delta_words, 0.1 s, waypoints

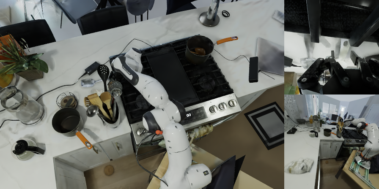R -227 1211 697, -56 77 -32, 48 -1 -87, 44. Camera 1236, 0 89 46, 100 0 0

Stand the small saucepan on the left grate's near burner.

R right 28 up 44 away 5 tipaway 0 close 1
